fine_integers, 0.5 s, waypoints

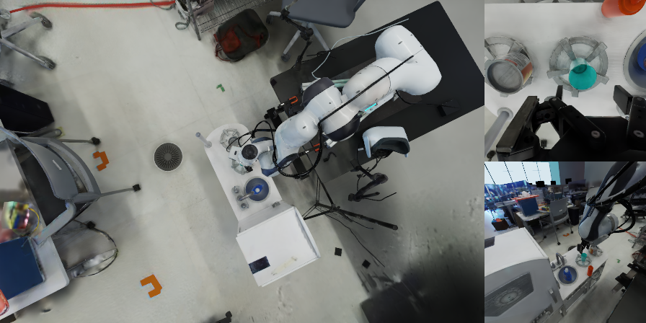R 631 50 131, 8 1 -100, -4 100 0, 71. Camera 683 155 1511, -3 -8 -100, -92 40 0
63111,4988,13097,-656,30584,53,7126

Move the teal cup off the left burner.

63109,4756,8734,-627,30565,16,7168
